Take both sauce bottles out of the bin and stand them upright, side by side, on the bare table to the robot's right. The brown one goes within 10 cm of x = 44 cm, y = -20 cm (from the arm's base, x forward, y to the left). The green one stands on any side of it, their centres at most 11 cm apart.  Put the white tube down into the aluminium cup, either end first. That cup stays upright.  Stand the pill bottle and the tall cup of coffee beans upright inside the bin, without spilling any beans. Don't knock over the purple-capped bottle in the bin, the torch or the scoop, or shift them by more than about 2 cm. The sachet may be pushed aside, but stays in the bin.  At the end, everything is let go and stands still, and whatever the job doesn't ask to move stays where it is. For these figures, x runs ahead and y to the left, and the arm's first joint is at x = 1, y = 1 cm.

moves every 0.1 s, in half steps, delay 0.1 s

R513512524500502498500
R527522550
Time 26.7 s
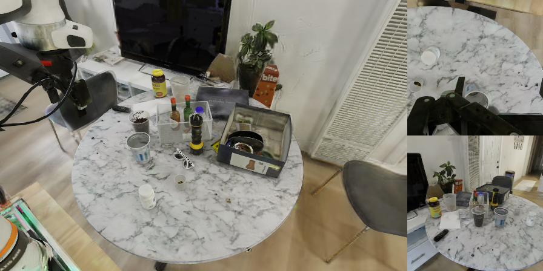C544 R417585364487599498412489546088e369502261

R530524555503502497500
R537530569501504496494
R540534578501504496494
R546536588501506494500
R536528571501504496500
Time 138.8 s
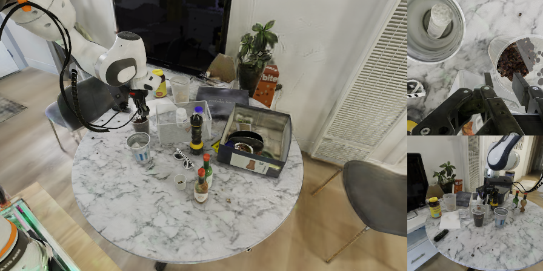C544 R439645435492599510447487584030e406509343

R494494523504504499500
R495494519
R498496516
R501498511
R504500507
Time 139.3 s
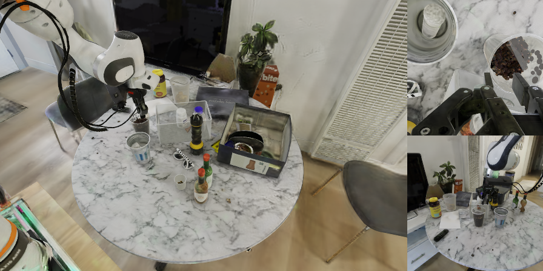C544 R438645436493599512449486585030e405509343

R505500505
R503502505
R501504502
R500504502
R500506500
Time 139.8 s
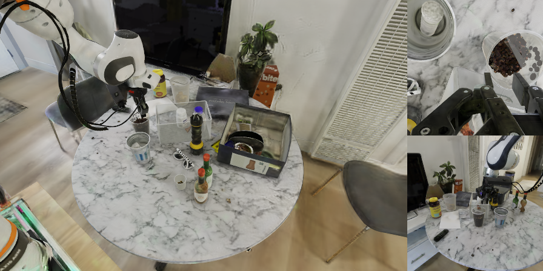C544 R439644437493599513449485585030e405509343

R500506500
R500506500
R500506500
R500504502
hold
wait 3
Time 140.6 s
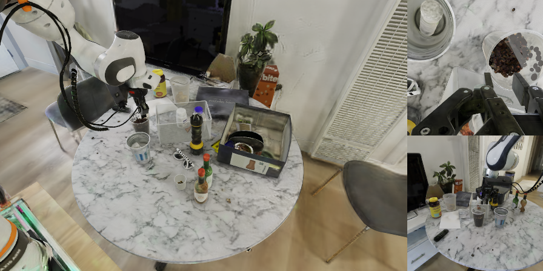C544 R439645438493599513449486585030e405510344

hold
R497498497
R497498497
R494518490
R489536485
R489552485
R493560488
R497556495
R502542499507498498500
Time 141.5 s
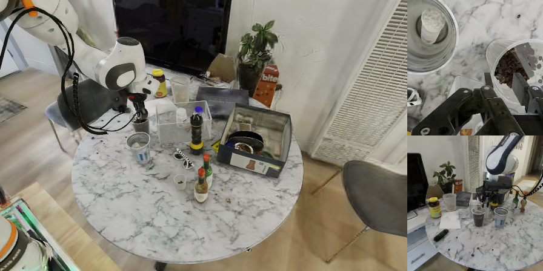C544 R437651436492599510450487585030e406512346

R504534501507498498500
R506526501507498498500
R506522501507498498500
R508522502507500498500
R507522504507500498500
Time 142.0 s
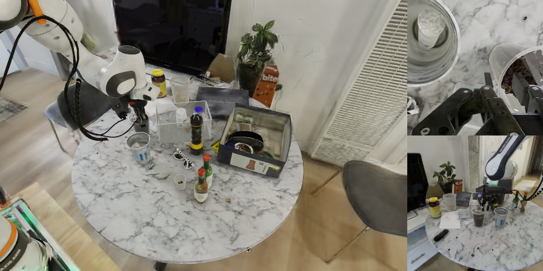C544 R436657435491599510449487585030e407514349

R507522504507500498500
R507518504507498498500
R507512504507498498500
R509508504
R509504504
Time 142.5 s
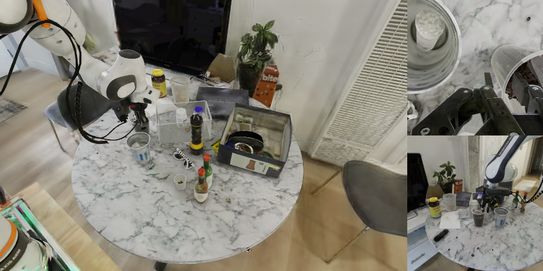C544 R436660435492599510449487585030e407516350

R509502504
R509502506
R506502501
R502502499
R501502496
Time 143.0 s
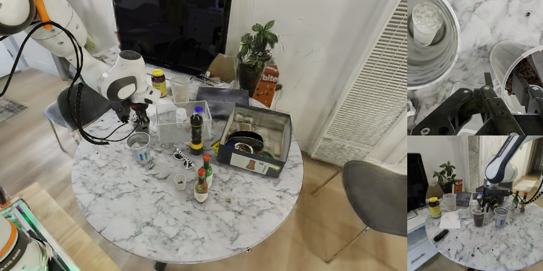C544 R437660436492599513449485585030e408516350

R499500496
R497500495
R499498498
hold
hold
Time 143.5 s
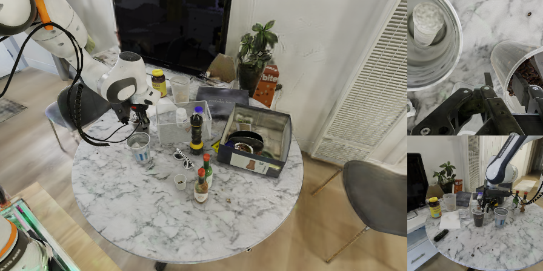C544 R437660436492599513449485584030e408516351

hold
hold
hold
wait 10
R499500498498500501469
R499500498498500501469
